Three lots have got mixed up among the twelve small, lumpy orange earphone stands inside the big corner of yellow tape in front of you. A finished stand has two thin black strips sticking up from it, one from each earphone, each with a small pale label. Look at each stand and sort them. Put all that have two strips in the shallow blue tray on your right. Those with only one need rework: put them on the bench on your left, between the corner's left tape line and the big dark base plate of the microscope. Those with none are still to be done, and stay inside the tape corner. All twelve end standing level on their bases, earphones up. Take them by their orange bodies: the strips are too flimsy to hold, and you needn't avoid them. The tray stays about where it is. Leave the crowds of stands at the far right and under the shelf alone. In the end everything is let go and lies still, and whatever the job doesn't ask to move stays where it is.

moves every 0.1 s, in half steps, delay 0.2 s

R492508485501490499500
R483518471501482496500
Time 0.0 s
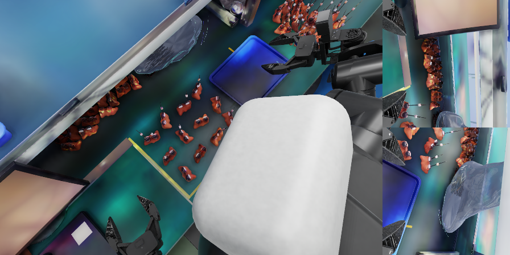C575 R561663361424558530536499593093e618644260 L446666236441529575579502561093e539609132

R472536448500470492491
R464544430501458490491e551460497
R457556413501448487485e561450507
R454566402501442484489
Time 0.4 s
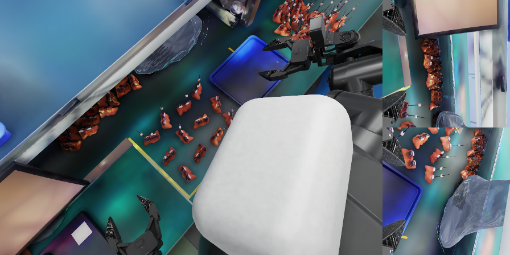C575 R556667353422560519520495598089e621642259 L446666236441529575579502561093e539609132

R449568398499440486485
R449566398499440486490
R449564398501440484486e524480557
R447562398502440486490e518486567
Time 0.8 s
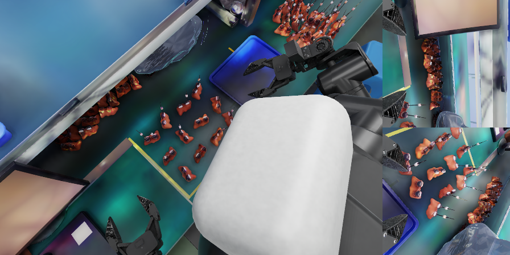C575 R548677337426566492484493598075e629636263 L446666236441529575579502561093e539609132

R449562398501440487493
R448560399501440487500
R451552410502446489500
R455544419502450491500
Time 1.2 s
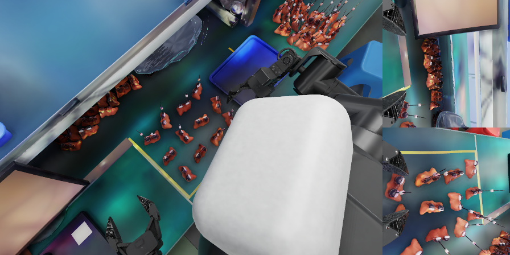C575 R536691314445575462439496579061e631633278 L446666236441529575579502561093e539609132

R466534439501462493500
R474526457501472493500
R486514479501486496500e486502530
R494504495e499496516
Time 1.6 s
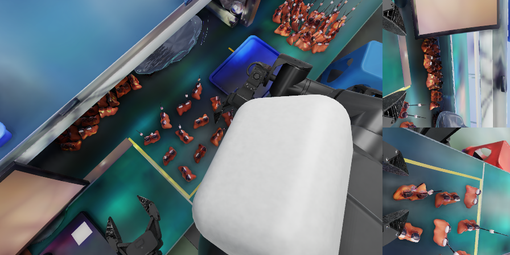C575 R529700300465578449418500557061e626636291 L446666236441529575579502561093e539609132

hold
hold
hold
R496516496 L508506518497508500500
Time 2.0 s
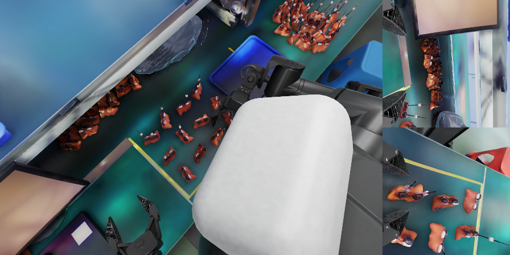C575 R528701298468579448415500553061e625636294 L446666236441529575579502561093e539609132

R492534490499504501500 L517514537494516500500
R491542486 L532520569492528503493e415538466
R494544486 L540526590489536503493e389554467
R494534489500500500493 L554534613486546504487
R495526493500500500493 L556534626486550504490
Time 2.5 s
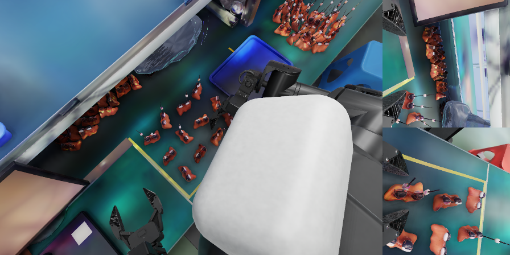C575 R526707297466579448416500555061e623638293 L450670245452534581587506550090e529616129

R496516496500500500463 L556532632488552505487
R497510497500500500466 L555534630488552505491
R499502499500500500475 L556536629485552505487
R500500500500500500487 L556534629486552506491
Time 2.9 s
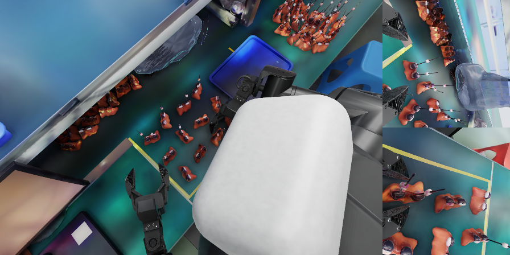C575 R525712296466579448416500555047e622639292 L460678266477542588597510520078e508631132

R500488500500500500487 L555534630486552506489
R500476500500500500487 L555540627485552505493
R500452500 L555538630485550505495
R500436500 L555540630485550505500
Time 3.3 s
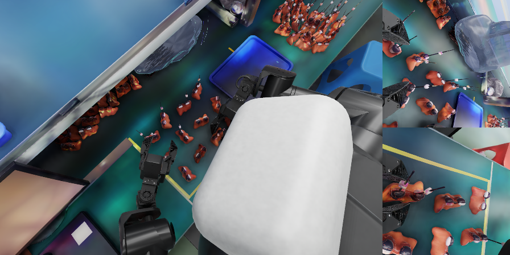C575 R525711296466579448417501555036e622639292 L474689294513554583597513477064e481649157

R511434518501508501490 L551534616486546506500
R523440534501516501490 L542528605488542505500
R546466563501528499490 L532524578489530503500
R555488582501538499490 L520522558492520503500
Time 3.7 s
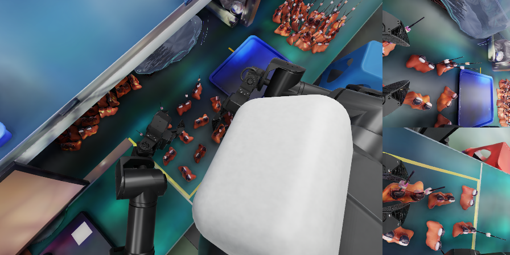C575 R526699298464578449419500558036e626636291 L485697317537563568583510445061e466652188

R572502603501550499490 L513514528496512502500
R581504613500556500490 L502504510
R587504619500558500490 L500502500
R584502619501556499490
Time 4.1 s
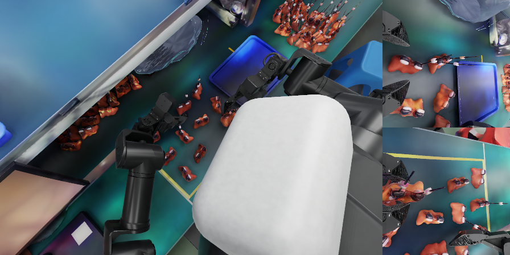C575 R537696315451578462439500579036e632632283 L489700327545566560575509434061e462649203

R576506609500552497490
R569510597500546500490 Le487494499
R550516572500534500490 Le486492501
R537520555500524500490 L496502499
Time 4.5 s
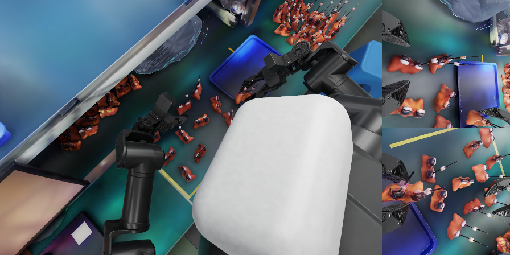C575 R551697335442579481469500595036e633632275 L489700327545566560575509434061e462649204

R516510528500512500490
R505502510
hold
hold
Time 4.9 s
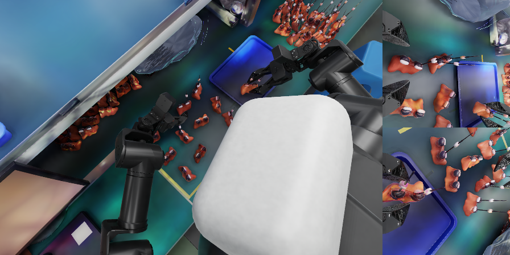C575 R559700346439579491487501599036e631634274 L489700327545566560575509434061e461648204

hold
hold
hold
hold
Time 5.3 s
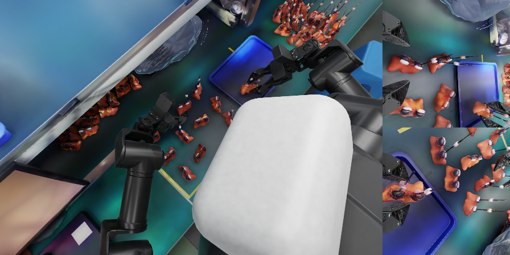C575 R559700346439579491487501599036e631634274 L489700327545566560575509434061e461648204

hold
R501520501 L503518506
R501538501 L508536512500496500500
R501548496 L512546514
R500546494 L516544512
R498534496 L512536511500500500494
R500522497 L510528509500500500494
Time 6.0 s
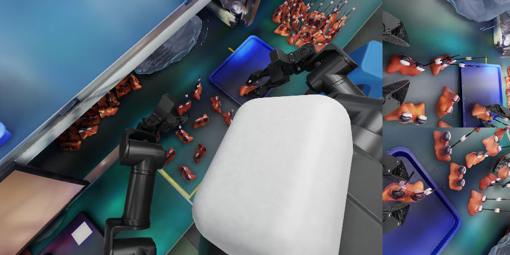C575 R559706347439579492487500599036e630635274 L490707329544566561576509435061e463649205

R500512497500500500520 L509516505500500500463
R500508497500500500520 L506508503500500500466e490494505
R500500497500500500516 L504502501500500500475e485492502
R501496496500500500506 L500502497499502501485
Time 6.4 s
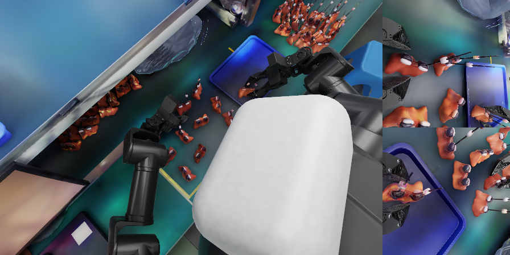C575 R559710347439579492487500599044e629636275 L491711330543566561576509436043e464649207

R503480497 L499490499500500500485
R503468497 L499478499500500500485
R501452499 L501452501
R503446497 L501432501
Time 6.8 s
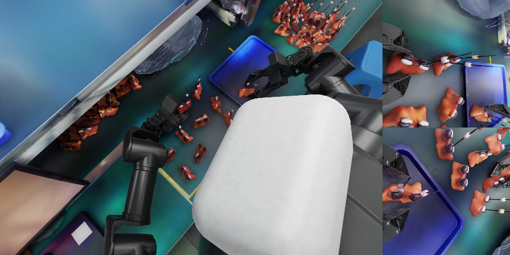C575 R559707347439579493488500599054e630636274 L491711330543567561576509436038e462648207

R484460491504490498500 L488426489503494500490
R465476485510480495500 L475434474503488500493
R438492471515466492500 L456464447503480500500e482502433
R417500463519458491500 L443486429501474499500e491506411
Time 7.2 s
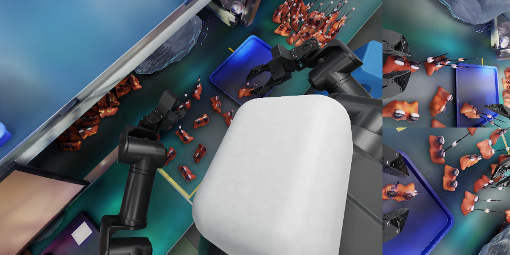C575 R557698346440579492484497599054e631634274 L490699328542567562578509438024e460647205

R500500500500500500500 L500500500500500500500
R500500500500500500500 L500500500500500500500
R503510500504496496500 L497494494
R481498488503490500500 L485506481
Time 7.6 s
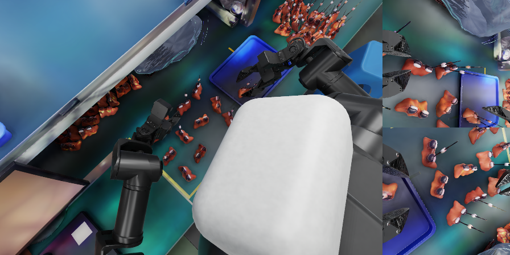C575 R549698344444582490471491595054e632633278 L484697322536566566583509445023e458648196

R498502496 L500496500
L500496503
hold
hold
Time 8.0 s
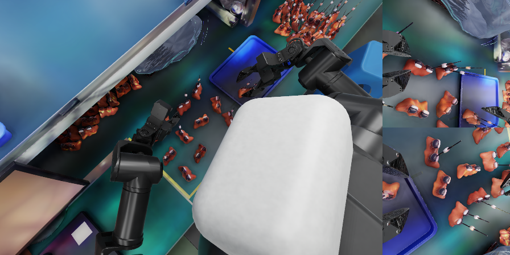C575 R548698343445583490468490594054e632633279 L483697320535567566584509447022e458648195

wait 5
L513504512500502500528
L525506526500506500528
L533514532501508499531
L530520532501508499518
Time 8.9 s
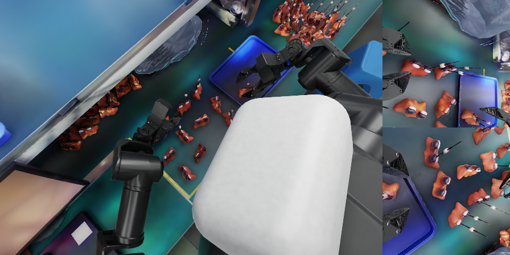C575 R548698343445583489467490594054e632633279 L484697322535566566584509446035e459648197

L518518516499504501510
L506508505
hold
hold
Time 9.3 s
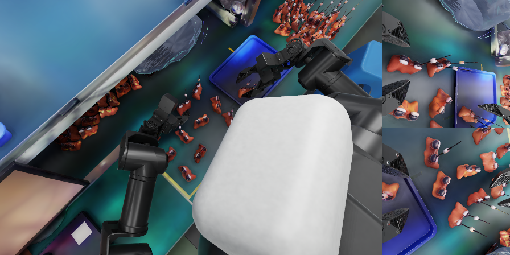C575 R548698343445583489467490594054e632633279 L489700327538566565581509443059e460649202

hold
R497500500500500500505 L503520506
R494500497501498499505 L506538511
R491500498 L509548511
R490498496501496501500 L509548511
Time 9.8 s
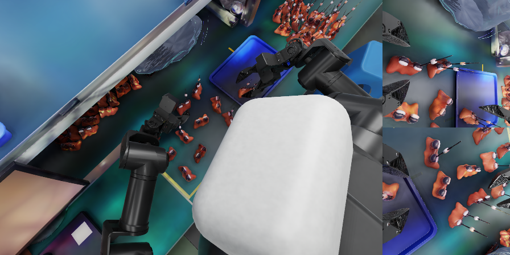C575 R548698343445583489467490594057e632633279 L489702328538566565581510443060e461649203

R491498498501494501500 L508538510499500499495
R491500498 L507530507499500499495
R491502498501496499500 L504518504500500500464
R491502498 L503510500500500500466
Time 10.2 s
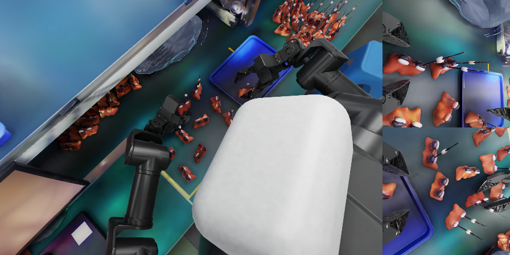C575 R547698342445583489465489593059e632633280 L491709330538566565581509443059e464649205

R491498498501496499500 L501504499500500500474e489494503
R491498498 L501504499499500501486e486492504
R491498498503496500500 L498492496499500501486
R490500496 L498480496500500500486
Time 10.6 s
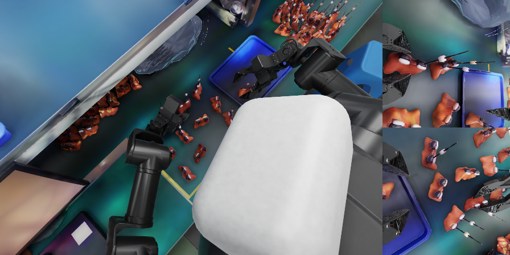C575 R545698342447584488462489592059e631633282 L491711331538565565582509443037e463649206

R490500496501494501500 L499454499
R490500496 L499436501
R477500493504490498500 L485428489500494500490
R464500486506482497500 L473434473500488500490
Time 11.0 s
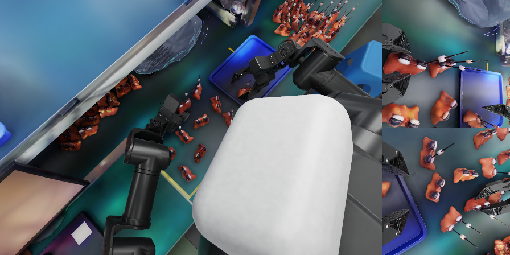C575 R543698341447584487459488591059e631633283 L491706330538566564581509443037e462648205

R437498478511468497500 L453462447503480500490
R419498470514460494500 L444488428503474500490
R397496459517450493500 L428506403499468499490
R387498455517444493500 L424500396499464499490
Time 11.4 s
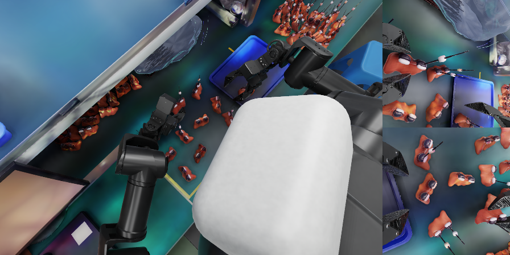C575 R535699338452586484445485582059e628633291 L484696323530566569587510452037e460649197

R382498455519442493500 L417498392500462500490
R382498458519442493500 L419498392501462499490
R380496457519442493500 L418500391499462499490
R379496458519444493500 L416502390499462499490
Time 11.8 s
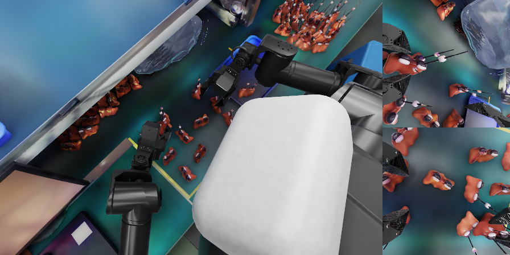C575 R513699329465591479417480553059e615635309 L468696303512566574597510476037e465650174

R379496458519442493500 L417500392500462500490
R379496458519442493500 L416502390500460500490
R389498465517450493500 L427506402500464500490
R402500468515456495500e374480526 L433514413499468499490
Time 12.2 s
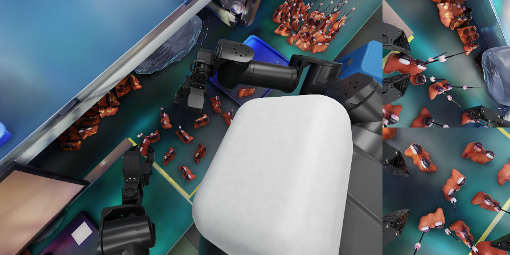C575 R491699320480596481402482512059e589640319 L451696281491566575600509503037e474647155

R428508478512466495500e406474523 L453518436500476497490
R447514484510474495500 L464520454501484499490
R474512493504488498500 L485514478501492499490
R489504498 L498506493
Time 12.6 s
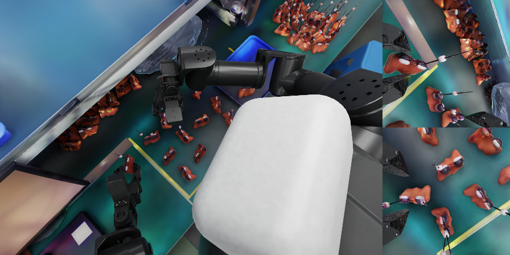C575 R474700315488598486403486482059e567638323 L438699266477566571597509523037e484643145

L503496506
L502496504
L502496504
L502496504
L502496504
L502498504
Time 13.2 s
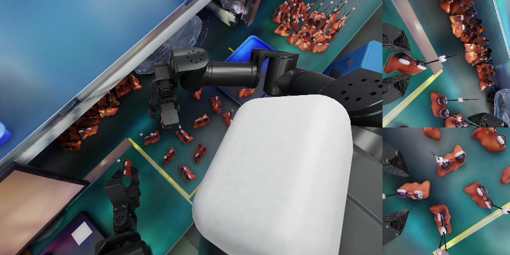C575 R471701314489598487403486478059e563637323 L437701263475566571596509525037e486643143

hold
hold
hold
hold
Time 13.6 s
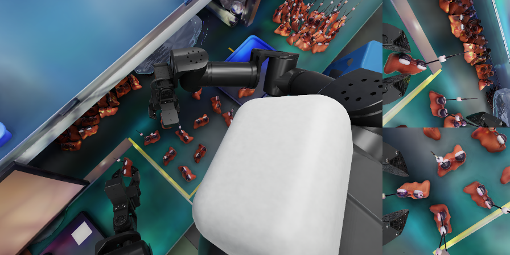C575 R471701314489598486403486478059e563637323 L437700264475566571596509525037e486643143

R500518500 L500520500
R499534499500502500500 L500540500
R501544499 L501550496
R503544494 L503546497
R504538496500502497495 L503534500
R503530494500502497495 L503524500
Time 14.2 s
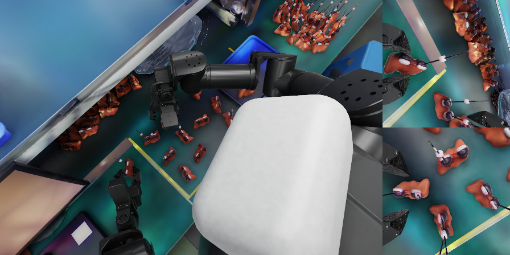C575 R470707314488598487403486479059e563638322 L437707264475566571596509525037e486643144

R501520496499502499464e497496503 L501512501500500500519
R503512497499500499466e499494507 L501506499500500500519
R503502503500500500475 L500498500500500500516
R501498501500500500484 L501494499500500500507
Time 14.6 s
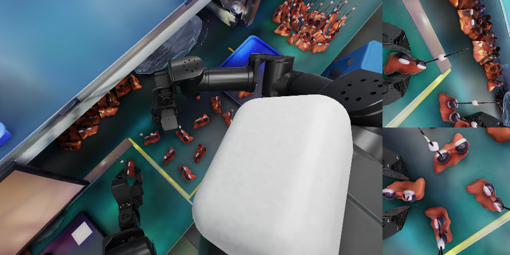C575 R470713313489598487403486480043e562639321 L437711264475566571596509525043e486644144

R503486500500500500484 L500478500
R501474499500500500484 L499466499
R497452500 L496450499
R497434503 L497444497
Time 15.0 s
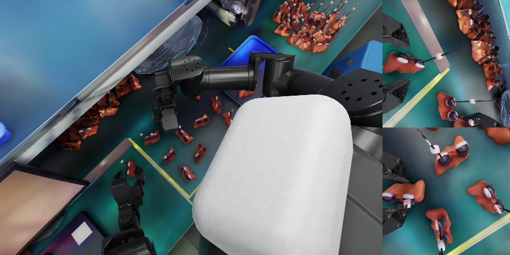C575 R471712313490599487403487479039e562638322 L438708264475566571596509525055e486643144

R512432514 L514452505500508500500
R530438527 L532466510500516500500
R560466546e561468539 L559484515499530501500
R579490555e579462541 L582496520500540500500
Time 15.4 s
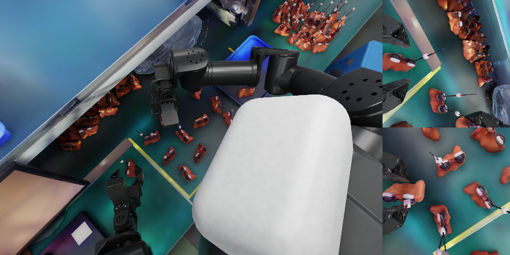C575 R473700315489599487403487479039e566635325 L440699265478566572597509522055e484642143

R603500574 L600502523500548500505
R611500574 L609504526499554501505
R617500582 L603506523499550501500
R617500579 L592508521499544501500
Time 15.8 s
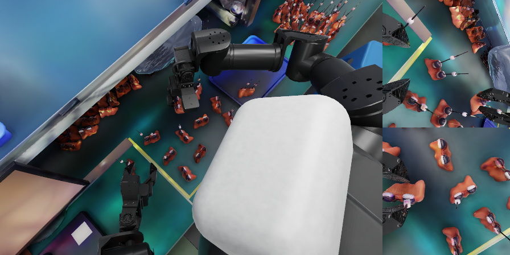C575 R489697327489598487403486479039e581628332 L457697269500566575599509492057e476638141

R617500579 L570516515499534499500
R617500582 L549522512499524499500
R620500584500500497490 L523518504499512501500
R619500583e555454496 L508506500
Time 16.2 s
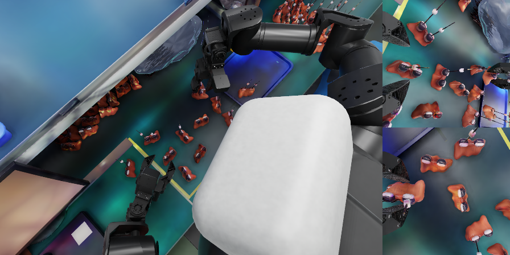C575 R512697343488598487403486478039e599617335 L473699273521566572593509465059e467636144

R609506577e541468494
R596512567
R573516550
R556520540
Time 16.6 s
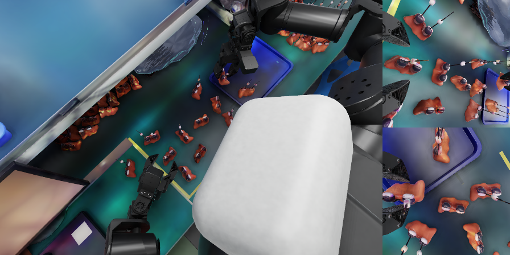C575 R532697356489598486404486477039e609609335 L475700274523566571592509461059e466637145

R526514518
R512504508
hold
hold
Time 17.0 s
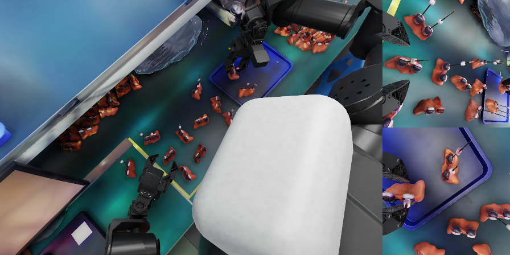C575 R543700365490599487403487478039e611607335 L475700273523566571592509461059e466637145

R501518499 L502518507
R501538499 L503536511
R501548499 L508546512
R501546496 L508544515
R501532499 L506536514499500499495
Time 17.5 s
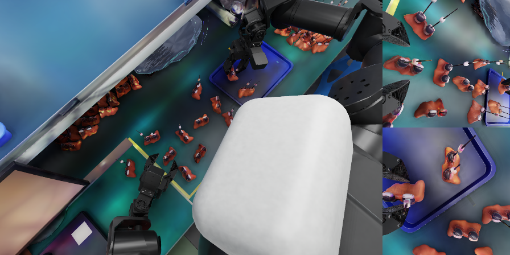C575 R543704365489599487403486478039e610608335 L475703275523566571592510461059e466638146

R501520499 L506530511499500499495
R501510499500500500517 L503518508501500499464
R500504500500500500517 L504510504501500499466
R501498499500500500514 L501504501500500500475
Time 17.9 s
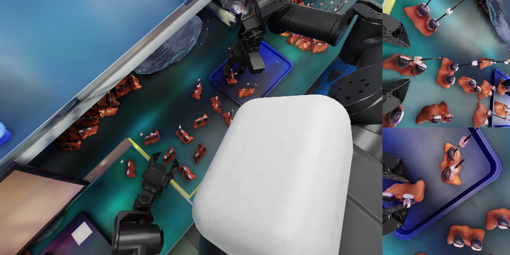C575 R543711364489599487403487478040e608612334 L476711277523566571592509461052e468641150

R501494499500500500505 L501502499499500499488
R501478499 L501490499499500499488
R501466501 L501478499500500500488
R500452503 L499452501
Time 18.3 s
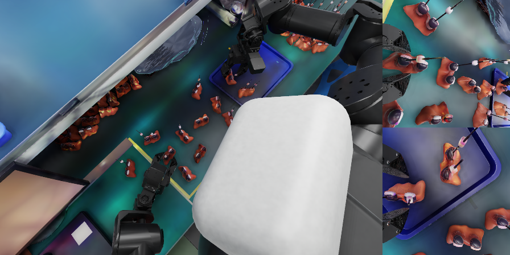C575 R543710364489598486403486478054e608612334 L476711277524566571592509461035e468641150

R499444501 L499436501
R480456495497508500500 L485432489500492500490
R464474489494514500500 L473440473500484500490
R436490475492524500500 L451466447501470501490
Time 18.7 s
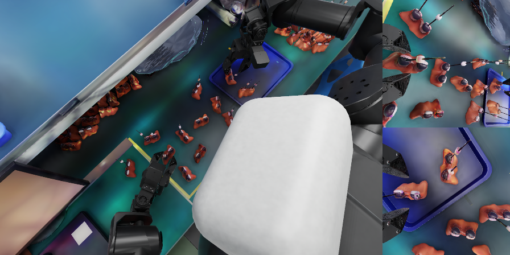C575 R543701364489598486403487480054e610607335 L476702277523566571592509462035e467639148

R418496466489532501500 L437488430501460501490e564466426
R397498453483536504505 L426504406497450500490e588460423
R388498451483542504505e465562485 L417500398499444499490
R394498453485540502500e464564483 L412500394499444499490
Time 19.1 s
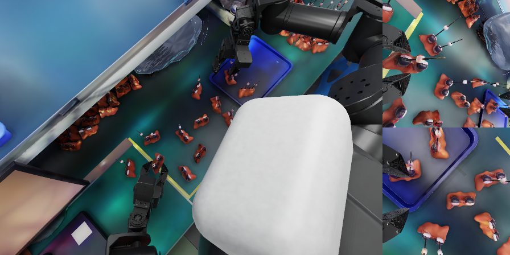C575 R530699360486597482401486501055e608611334 L466696266506566575598510484035e475633137

R404500454486536504500 L411502393499442499490
R430508467489526503500 L419510402500448500490
R448514474492518503500 L429516412500452500490
R475510491497510500500 L446524432499464499490
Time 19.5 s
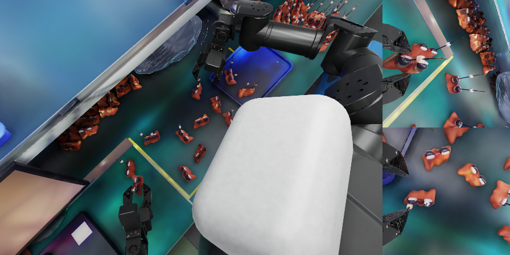C575 R510700351479595477406487530059e601622332 L448696246477566571597509523035e495626127

R493504496 L461524451499474499490
L479514476500486500490
L494504492
hold
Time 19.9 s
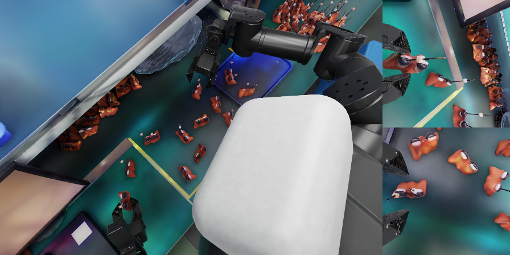C575 R505701349477594476408487536059e598625331 L438700234461566564589509544035e507625127

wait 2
R499516499500498500500 L499520499
R500534497500496500500 L499538499
R500544494499496499500 L504548498
R498544496 L504546501
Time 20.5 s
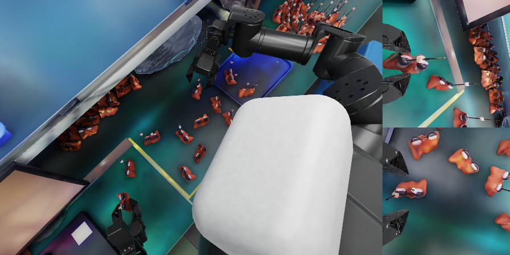C575 R505703349477594476407487535059e597626330 L438702233460566564589509546035e507625127

R497536497499498501495 L501534501
R500528497499500501495 L501522501
R500516500500500500464 L500510503500500500521
R500510497500500500466 L501506501500500500521
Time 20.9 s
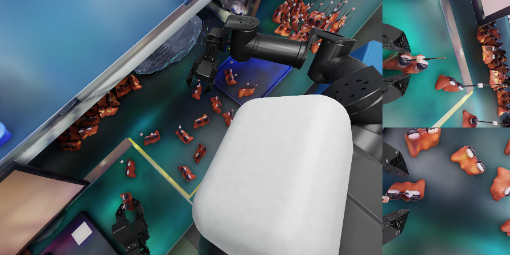C575 R505711348478594475407487534057e595628329 L438710233460566564588509546035e507628129

R500504497500500500475 L501498501500500500517
R500502500500500500486 L501494501500500500507
R501490499499500499486 L501478501
R501476499499500499486 L500464500
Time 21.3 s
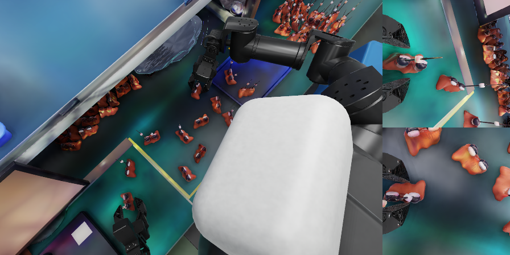C575 R505712348478594475407487534037e594629329 L438711233460566564588509546054e507628129

R497452500 L497450500
R497434503 L497442500
R516434506500496503490 L504446487
R537440512501494501490 L510454474
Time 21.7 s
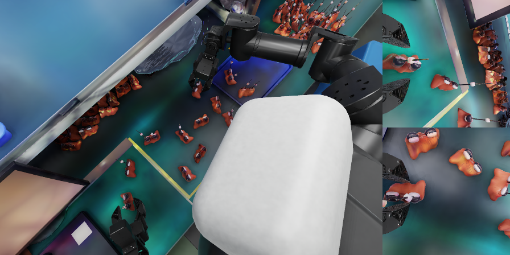C575 R505706348479594474407488534037e596627330 L438704233461567563588509546055e508625127

R575468519501490501490 L522456452
R596490519500484500490e561462495 L527448438
R625504526500484497490e562456494 L534436418
R636504528499482499490 L538426407
